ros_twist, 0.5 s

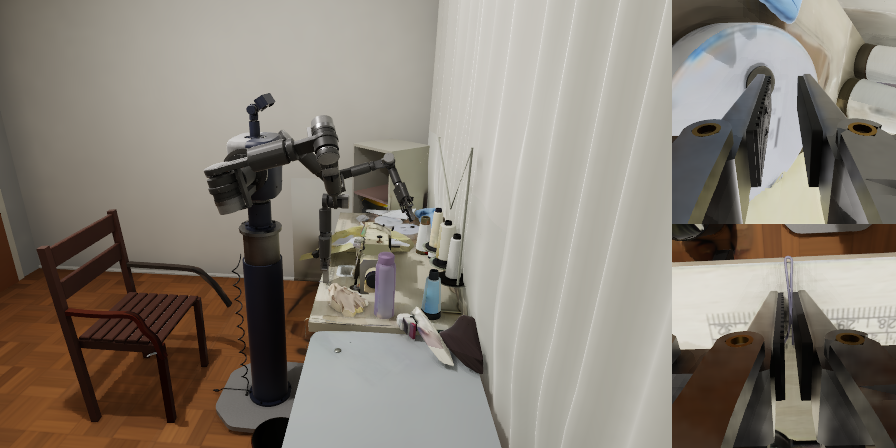R 313 -173 21, 0 0 -100, 1 100 0, 5. L 686 438 86, 36 -61 -71, 36 -61 71, 15. Camera 531 -1772 849, -10 93 -34, 99 11 0

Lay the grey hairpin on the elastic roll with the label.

right_twist: {linear: {x: 0.008, y: 0.003, z: 0.004}, angular: {x: 0.00, y: 0.00, z: 0.00}}
right_gripper: {position: 0.002}
left_twist: {linear: {x: 0.000, y: 0.000, z: 0.000}, angular: {x: 0.00, y: 0.00, z: 0.00}}
left_gripper: {position: 0.016}
